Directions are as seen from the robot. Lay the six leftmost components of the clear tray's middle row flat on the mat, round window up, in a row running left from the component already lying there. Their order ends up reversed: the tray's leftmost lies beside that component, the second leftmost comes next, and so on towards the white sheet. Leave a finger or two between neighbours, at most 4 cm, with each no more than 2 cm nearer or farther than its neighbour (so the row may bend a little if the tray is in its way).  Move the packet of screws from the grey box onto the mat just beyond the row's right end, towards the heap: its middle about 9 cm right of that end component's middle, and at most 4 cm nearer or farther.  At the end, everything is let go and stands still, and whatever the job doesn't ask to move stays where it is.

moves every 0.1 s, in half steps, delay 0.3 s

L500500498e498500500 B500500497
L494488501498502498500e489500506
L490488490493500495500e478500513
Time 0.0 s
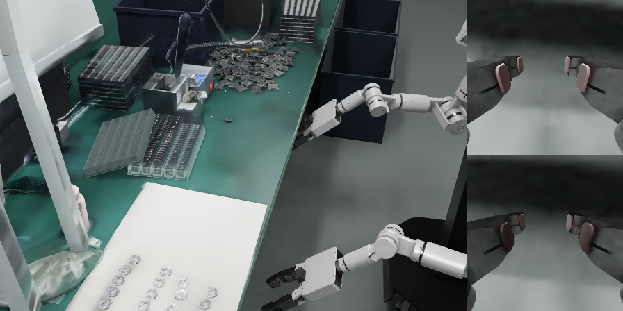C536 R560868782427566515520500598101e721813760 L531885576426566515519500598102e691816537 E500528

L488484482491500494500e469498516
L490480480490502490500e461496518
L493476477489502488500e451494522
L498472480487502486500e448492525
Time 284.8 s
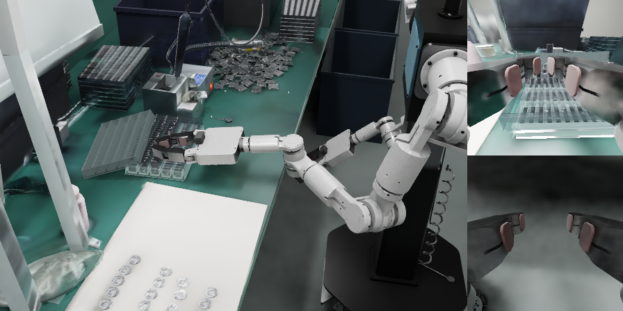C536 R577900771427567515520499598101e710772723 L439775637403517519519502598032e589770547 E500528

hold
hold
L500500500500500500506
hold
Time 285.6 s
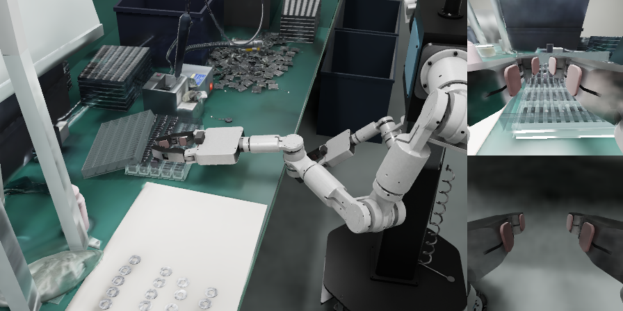C536 R577900771427567515520499598101e710772723 L439775637403517519519502598027e589770547 E500528

hold
hold
hold
hold
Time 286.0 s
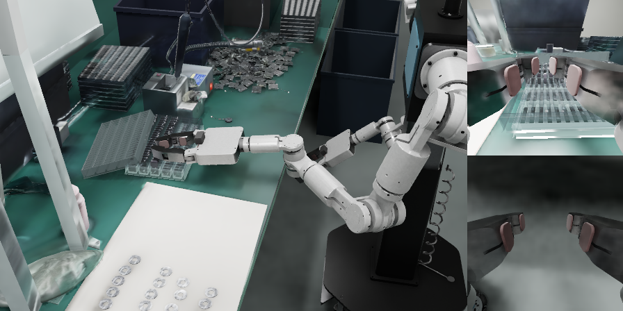C536 R577900771427567515520499598101e710772723 L439775637403517519519502598031e589770547 E500528

L500500500500500500505
hold
hold
hold
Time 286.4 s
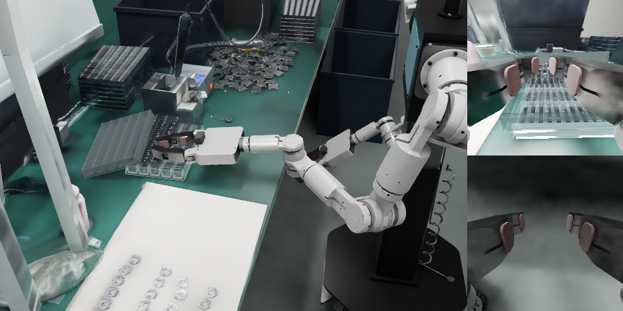C536 R577900771427567515520499598101e710772723 L439775637403517519519502598033e589770547 E500528

L500500500500500500505
L500500500500500500505
hold
hold
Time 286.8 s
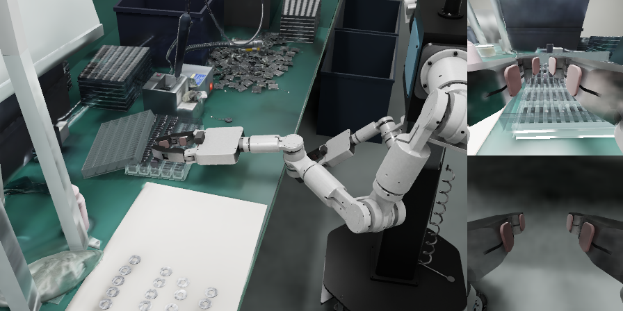C536 R577900771427567515520499598101e710772723 L439775637403517519519502598033e589770547 E500528

hold
hold
L500498500500500500505
L500498500500500500505
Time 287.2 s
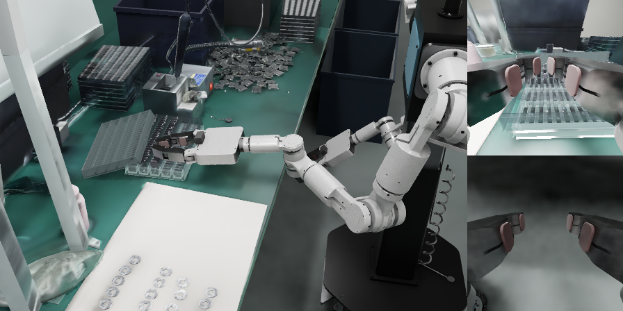C536 R577900771427567515520499598101e710772723 L439775637403517519519502598025e589770547 E500528

hold
hold
hold
hold
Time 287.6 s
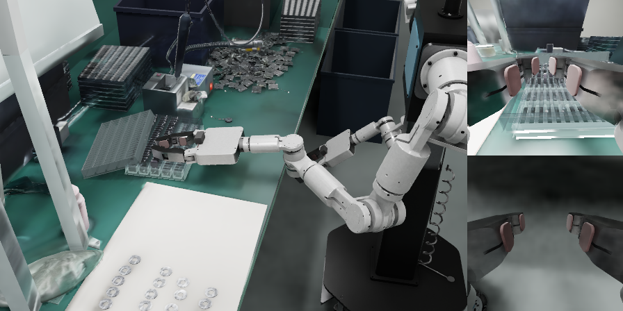C536 R577900771427567515520499598101e710772723 L439775637403517519519502598030e589770547 E500528

L500500500500500500505
hold
hold
hold
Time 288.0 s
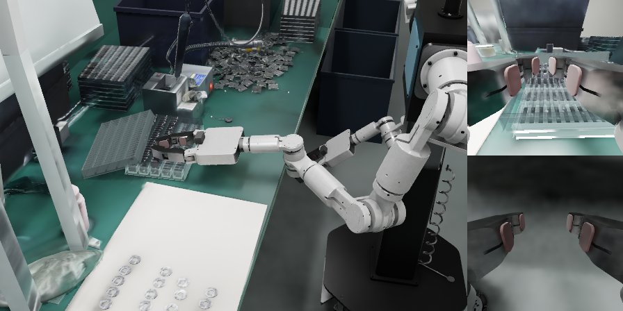C536 R577900771427567515520499598101e710772723 L439775637403517519519502598033e589770547 E500528

hold
L500500500500500500505
hold
hold
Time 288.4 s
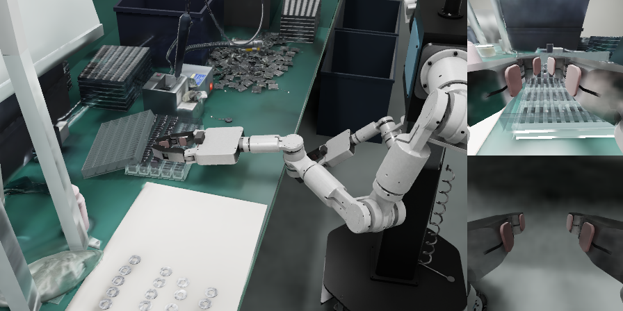C536 R577900771427567515520499598101e710772723 L439775637403517519519502598032e589770547 E500528

hold
hold
L498490509498500492536
L497480515497498484534
